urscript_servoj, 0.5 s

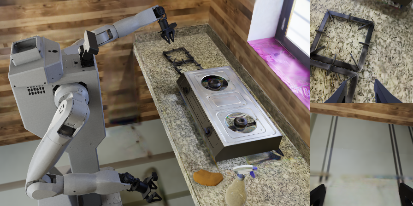R joints 38 -10 -5 116 -2 -28 -1, 362 -313 -236, 78 -9 -62, 1 -99 16, 89. L joints 60 63 -40 -61 13 19 91, 675 544 192, 27 -56 -78, -91 -42 0, 33. Torso joints -415. Base. Camera 66 -1436 1361, 19 75 -64, 97 -24 0
servoj([0.6614, -0.1695, -0.0858, 2.0196, -0.0318, -0.4804, -0.0195]) # right
rq_move(2) # right
servoj([1.0471, 1.1029, -0.6903, -1.0608, 0.2264, 0.3276, 1.5948]) # left
rq_move(161) # left
set_torso([-0.415])
set_base([0.000, 0.000, 0.0000])

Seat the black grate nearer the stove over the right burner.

rq_move(160) # left
set_base([0.025, -0.005, 0.0000])
